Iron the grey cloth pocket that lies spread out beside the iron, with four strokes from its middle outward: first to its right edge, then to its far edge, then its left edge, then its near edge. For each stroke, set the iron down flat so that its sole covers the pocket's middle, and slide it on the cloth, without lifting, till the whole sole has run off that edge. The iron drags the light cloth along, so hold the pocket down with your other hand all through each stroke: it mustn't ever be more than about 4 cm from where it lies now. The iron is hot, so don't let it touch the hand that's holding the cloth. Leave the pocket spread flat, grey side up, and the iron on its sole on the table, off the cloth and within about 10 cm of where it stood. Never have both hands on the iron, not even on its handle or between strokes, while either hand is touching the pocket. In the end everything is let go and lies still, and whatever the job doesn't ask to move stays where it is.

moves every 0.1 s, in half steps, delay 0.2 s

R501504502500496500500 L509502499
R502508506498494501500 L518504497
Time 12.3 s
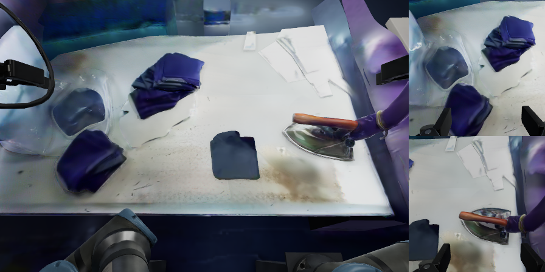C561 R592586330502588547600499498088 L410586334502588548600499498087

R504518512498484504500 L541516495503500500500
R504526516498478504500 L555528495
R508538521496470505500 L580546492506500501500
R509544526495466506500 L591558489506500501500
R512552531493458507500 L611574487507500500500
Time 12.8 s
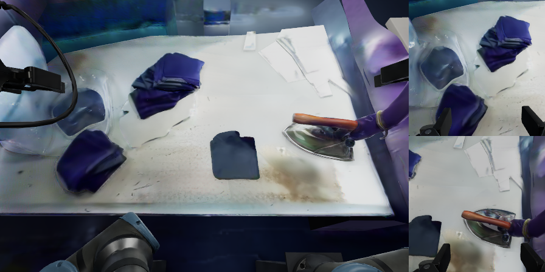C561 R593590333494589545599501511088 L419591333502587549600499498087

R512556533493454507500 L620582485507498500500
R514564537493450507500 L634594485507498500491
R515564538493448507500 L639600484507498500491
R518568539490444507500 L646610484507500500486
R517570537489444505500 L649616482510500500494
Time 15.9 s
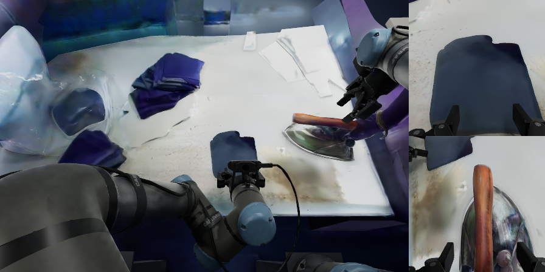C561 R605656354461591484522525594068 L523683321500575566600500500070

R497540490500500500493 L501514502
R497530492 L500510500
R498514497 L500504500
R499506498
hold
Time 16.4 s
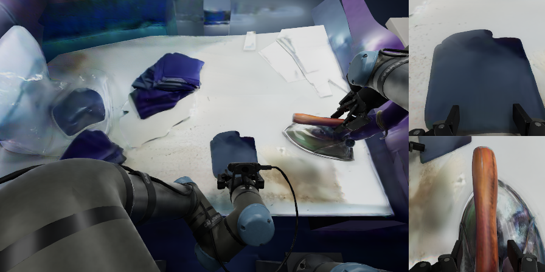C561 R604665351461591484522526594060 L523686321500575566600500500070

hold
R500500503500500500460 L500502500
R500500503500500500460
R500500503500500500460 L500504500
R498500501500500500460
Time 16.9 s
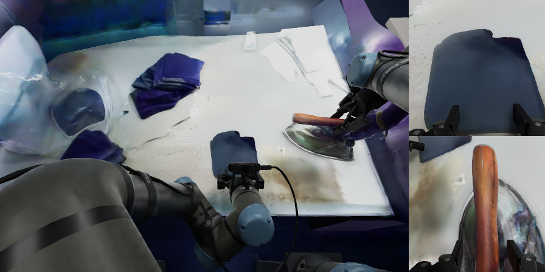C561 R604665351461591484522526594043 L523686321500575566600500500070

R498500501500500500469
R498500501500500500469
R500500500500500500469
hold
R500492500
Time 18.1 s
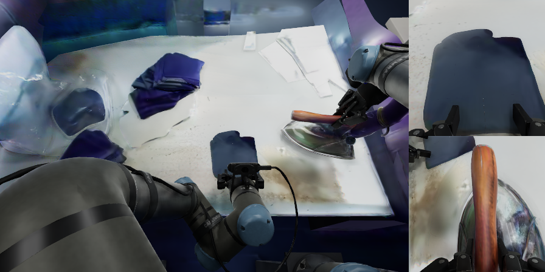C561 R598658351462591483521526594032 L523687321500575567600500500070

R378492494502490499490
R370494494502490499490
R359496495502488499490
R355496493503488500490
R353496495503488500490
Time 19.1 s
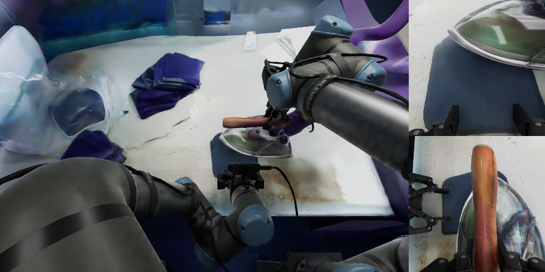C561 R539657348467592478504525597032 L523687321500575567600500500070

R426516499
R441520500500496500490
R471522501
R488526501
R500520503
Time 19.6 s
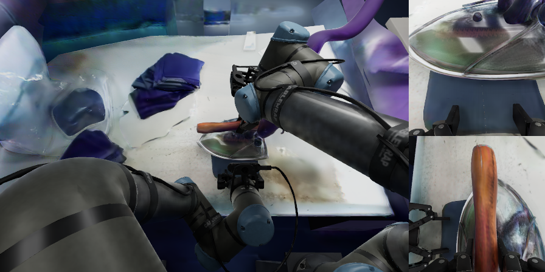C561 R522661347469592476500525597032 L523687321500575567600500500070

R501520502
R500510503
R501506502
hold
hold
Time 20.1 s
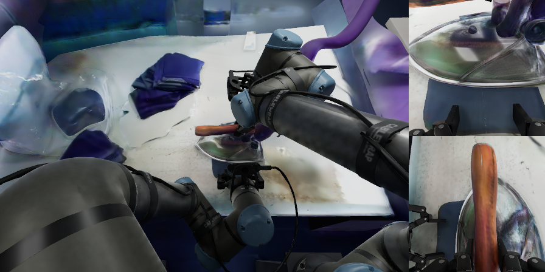C561 R522664347469592477500525597032 L523687321500575567600500500070

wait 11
R500496500 L500504500
R500494500500500497490
R509494499502498496490
R516496501501498494490
R536498499
R555498498
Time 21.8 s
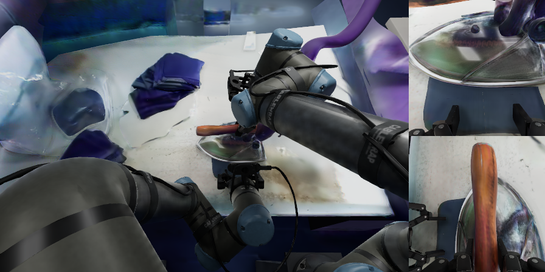C561 R524664347471593477500524597032 L523687321500575567600500500070

R576498497
R586498497500500497490
R601498497
R608498496
R613500496
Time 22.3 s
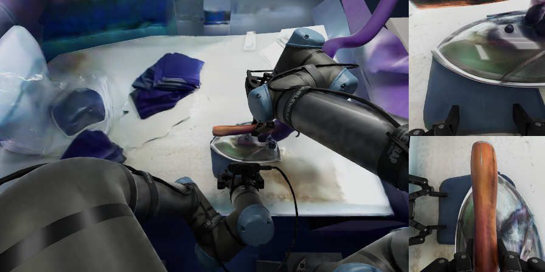C561 R541664347473594477500524597031 L523687321500575567600500500070

R613500496
R610500495499498498490
R607498495
R595498498
R588500499502500499490
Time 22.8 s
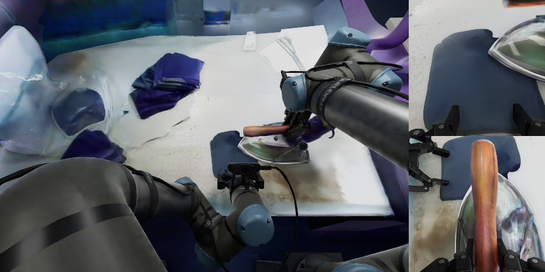C561 R567664345474594476499524597031 L523687321500575567600500500070

R569502500
R558504498
R537502500499500496490
R526502501
R510500503500498493490 L500502500
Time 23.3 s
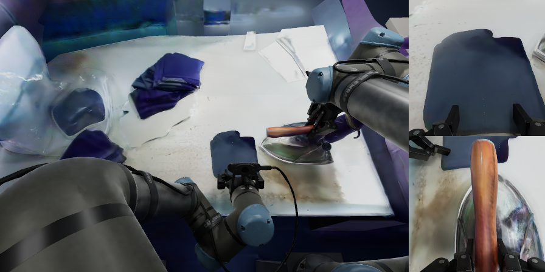C561 R583664345475594477500524597031 L523687321500575567600500500070

R504500502
R501494502
R498486501
R491474501
R484466502
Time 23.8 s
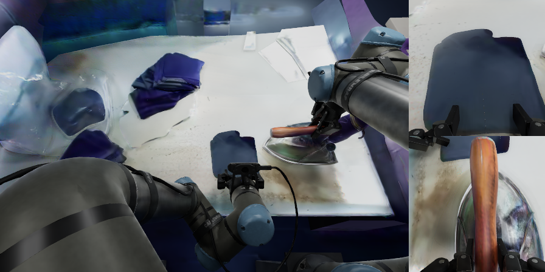C561 R585664345478595477500524597031 L523687321500575567600500500070

R456462504
R432466505
R399476506
R386486506
R367494507
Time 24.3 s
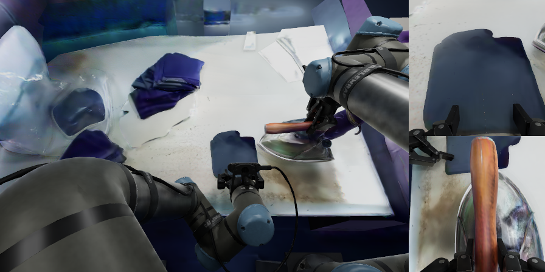C561 R574657345479595477500524597031 L523687321500575567600500500070

R363498505
R357498507501500502490
R359500505
R367502507
R376506505501500502490
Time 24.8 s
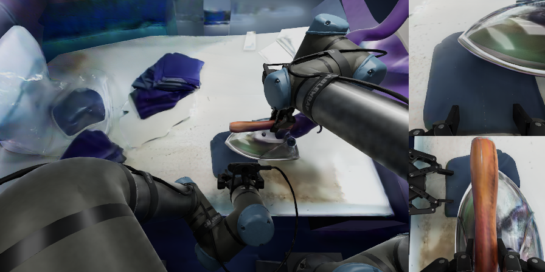C561 R544656346478595477500523597031 L523687321500575567600500500070

R399514506
R412518504
R448524503
R467524502
R490524503
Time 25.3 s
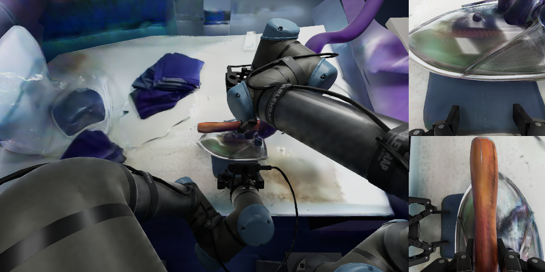C561 R522660347478595478500523597031 L523687321500575567600500500070

R493524500
R497518500
R497512500
R497504500
hold
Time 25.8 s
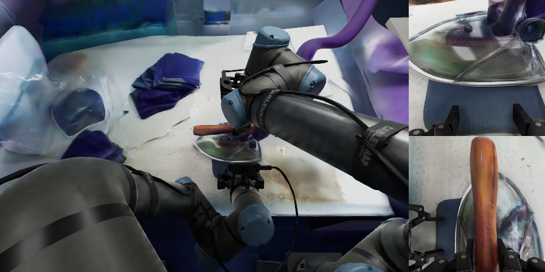C561 R521664348478595478500523597031 L523687321500575567600500500070

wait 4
R497498500501500502490
R499494498 L500504500
R500494507506500501490
R500494514
R500496534
R499496547503500500490
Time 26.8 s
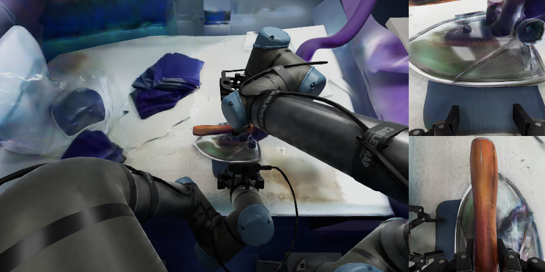C561 R521664348477595480500521598031 L523687321500575567600500500070

R502498565
R504498571
R504498581
R502500582
R503500584502500499490
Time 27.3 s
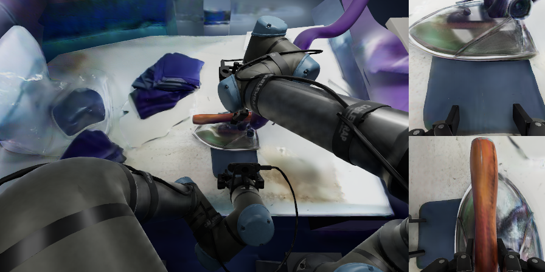C561 R520663362477595481499520598031 L523687321500575567600500500070

R502498582
R503498576
R502498572
R505502558503500500490
R505502551
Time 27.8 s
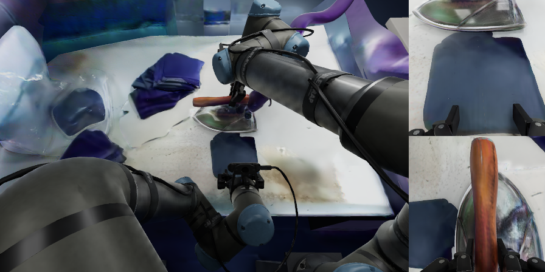C561 R520664380477596481499519598031 L523687321500575567600500500070

R503502532504500499490
R503498525504502499490
R504498512506502501490 L499502498
R501498509506500501490 L499500498
R503492505
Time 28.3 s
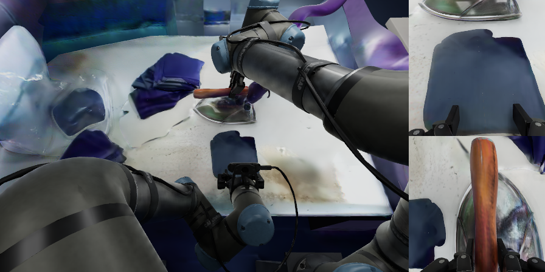C561 R520664387477596484500516599031 L523687321500575567600500500070

R504484502
R497472492
R494464485
R483460456
R477464430
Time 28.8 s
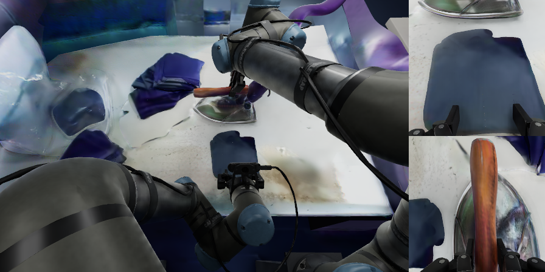C561 R520661387477596485499515599031 L523687321500575566600500500070

R464474402
R460484393498500501490
R457494385
R457498388
R462506399
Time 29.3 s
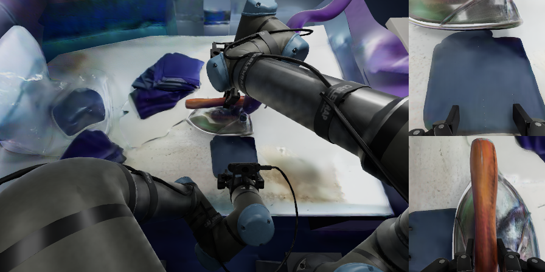C561 R512657366477596484499516599031 L523687321500575566600500500070

R467512413500502503490
R480518445
R487520468
R496522491
R499522496
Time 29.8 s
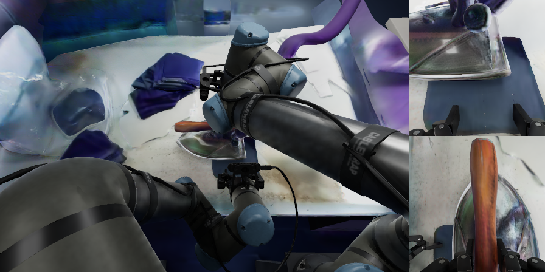C561 R506660348476596484500517599031 L523687321500575566600500500070

R501516502
R501510502
R501504502
hold
hold
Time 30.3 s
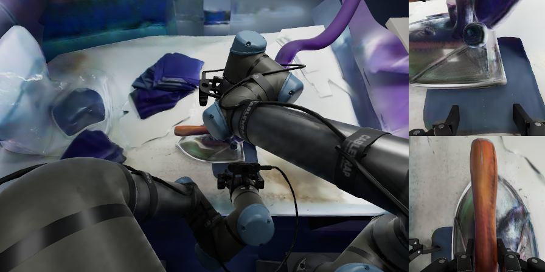C561 R505664348476596484500517599031 L523687321500575566600500500070

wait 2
R501496502 L500502500
R501494502501500502490 L500504500
R493494500501500504490 L500504500
R481494501500500507490
R461494501
R446498500
R427496501
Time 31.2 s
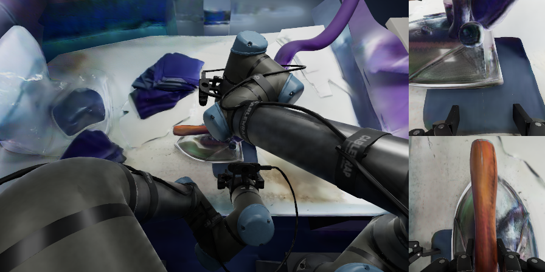C561 R503663348473595484500517599031 L523687321500575567600500500070

R420498501500500503490
R412496501
R411498500
R414496500501502502490
R420498501
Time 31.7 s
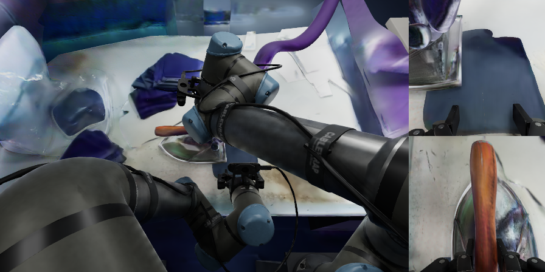C561 R485663347472595484500517599031 L523687321500575567600500500070

R432498502501500504490
R442502502
R461500501501500504490
R473500500501502504490
R486498500500502507490
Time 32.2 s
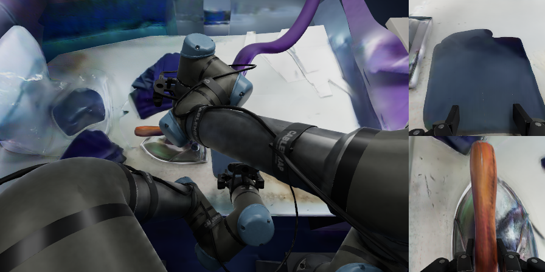C561 R471664348470594484500517599031 L523687321500575567600500500070

R490500500500500507490
R496492501
R498486501
R508474501 L499500498
R512462503 L499498498
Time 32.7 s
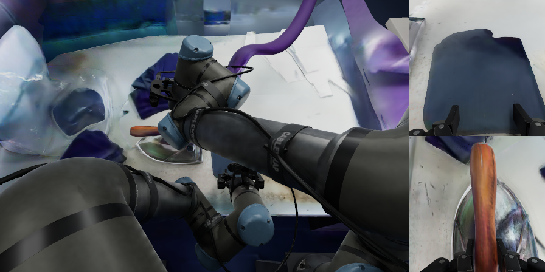C561 R469663347467593484500516599031 L523687321500575567600500500070

R540460504 L492480499
R558462505 L483462497
R590474505 L453442497502510499500
R602484505 L430436496502520499500
R621492504 L402438494502538499478
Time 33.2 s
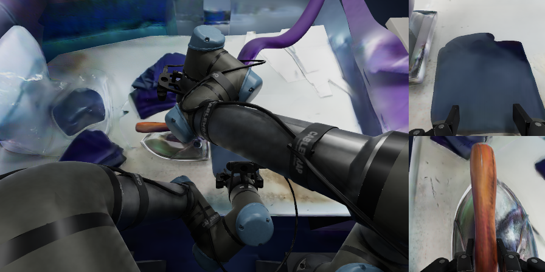C561 R479656348467593485499516599031 L520681320501575566600500499070

R626494503 L394442493500550500478
R630496500 L381462506500564500460
R628496497 L383476525502572499471
R620496485 L396494555502574499460
R571494486 L435494549502554499472
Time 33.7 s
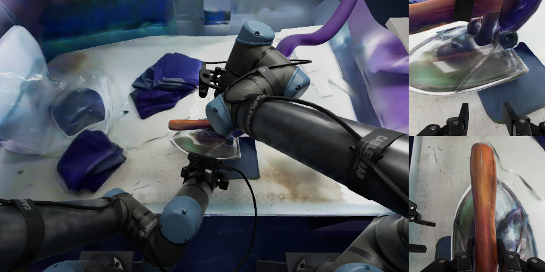C561 R508656348467593485500516599031 L495671321528575560591500458031

R565496478 L444498562500552500483
R536496489 L462498542500538500500
R551498471499500498490 L463494583504558499500
R544496461 L483496600502574499500
R542496442 L514496626502592499500
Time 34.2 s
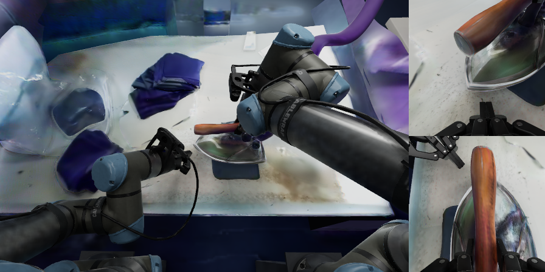C561 R522656344467593484500516599031 L483671333551575543565499424003

R524496441499500498490 L549498610500590500490
R502496442 L585504577500584500497
R502498444 L593508551502580499497
R499498454 L599518515502570499500
R500498463502500499490 L598526499500562500500
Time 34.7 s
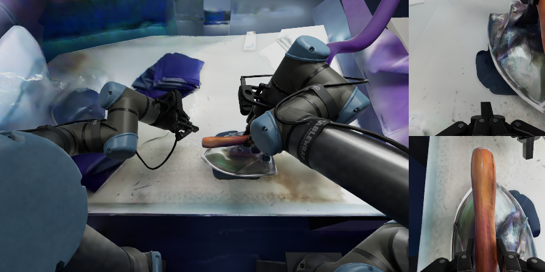C561 R528656331468593483500518598031 L494671355567574500501499400000

R498496480 L588534489500546500500
R499498488 L577536491500534500500
L551538493500516500500
R499500498 L534538496500508500500
R498506501 L513536501
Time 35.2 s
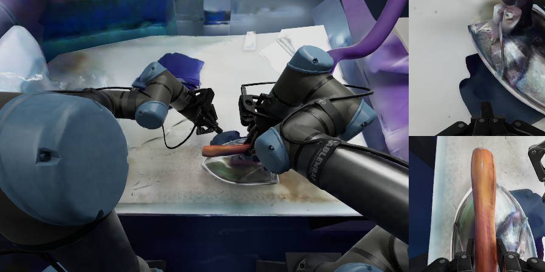C561 R528656326469594484500517598031 L513679354563574477466500406000

R498512501 L507532500
R500520500 L500522500
R500524500 L500518497
R500526500 L499508498
R498526501 L500504500
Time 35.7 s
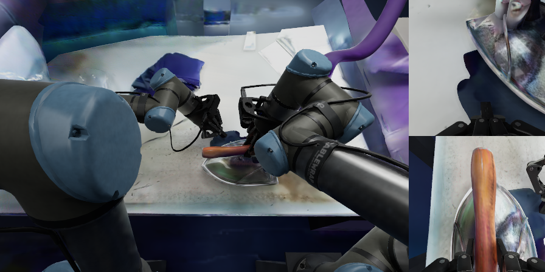C561 R528659326469594484500517599031 L514685354563574477466500406000

R498520501
R500516500
R500508500
R500506500
R502504499
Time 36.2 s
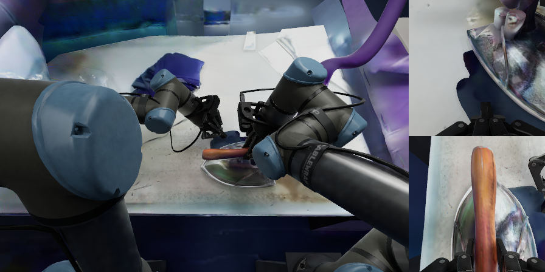C561 R528663326469594484500517599031 L515685354563574477466500406000

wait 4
R502498499 L500504500
R502494499496500498490 L500506500
R500494490494500499490 L500504500
R498494484493500500490 L500504500
R494496467 L497504500
R492496454 L497504500
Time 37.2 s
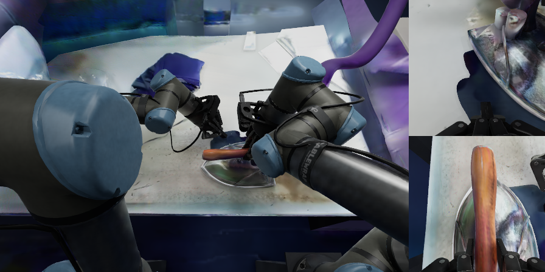C561 R528663325469593481500520598031 L515685354563574477466500406000

R489496437 L497504500
R489496429 L499504498
R487496421 L499504498
R486496419 L497504500
R488496418 L497504500
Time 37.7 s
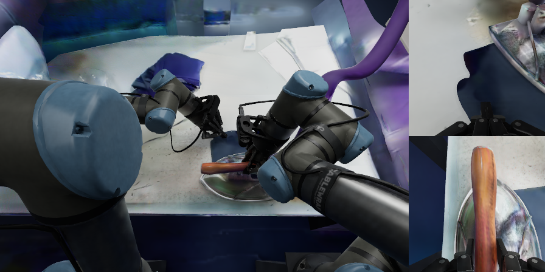C561 R526663311470593480500521598031 L515685354563574477466500406000

R487496421498500501490 L497504500
R489496427 L499504498
R487496431 L499504498
R490498441 L497504500
R492500451 L497504500
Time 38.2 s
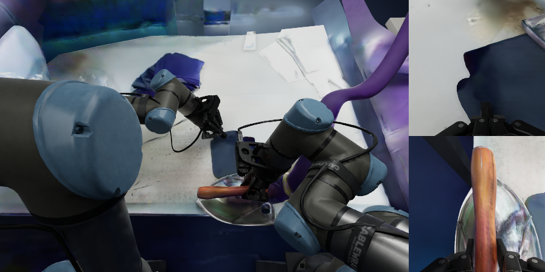C561 R524663293470593479500522598031 L515685354563574477466500406000

R495498469497500502490 L497504500
R495498479494500502490 L499504498
R496496491493500500490 L499502498
R497496495
R498496497
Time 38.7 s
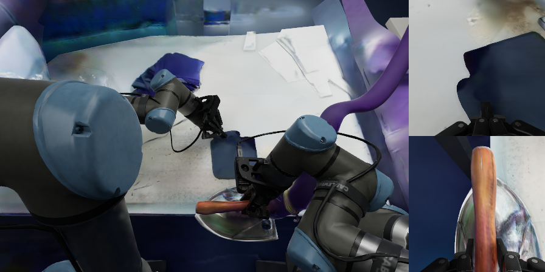C561 R523663285469592477500525597031 L515685354563574477466500406000

R498496497
R497496500
hold
hold
hold
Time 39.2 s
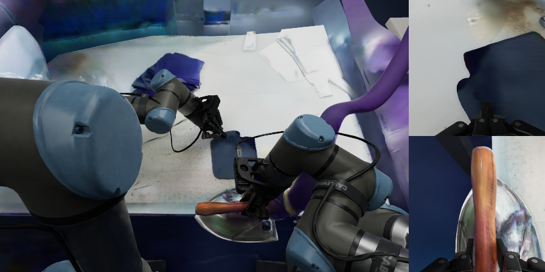C561 R523662285469592476500525597031 L515685354563574477466500406000

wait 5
R500494500 L497498500
R500488500 L497496500
R505476504 L497476500
R510470507 L497458502
R529466523498502501490 L489430505
R544468535498504501490 L481418508
R568480557500506500490 L471404511
R578490564500506500490 L465400513
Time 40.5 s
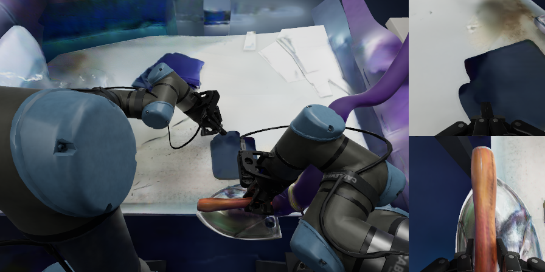C561 R527656289469592476501526597031 L513675354563574476466499406000

R599500579502508499490 L459402515
R607500583500510500490 L459406515
R618502595502510499490 L456422514
R623502599500510500490 L458434513
R628502603502510499490 L461460514
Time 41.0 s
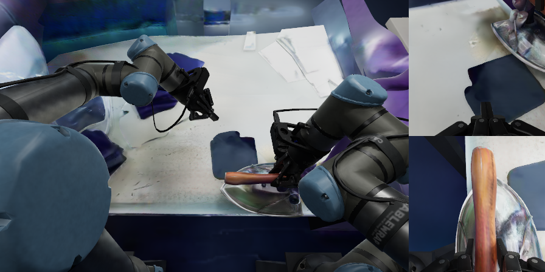C561 R549654306467592479507525597031 L505654357563574476466499406000

R630502602499510498490 L467476512
R627502601499510498490 L474492509
R626504599500510500490 L482494506
R618504592500510500490 L491496504
R613504589500510500490 L495496503
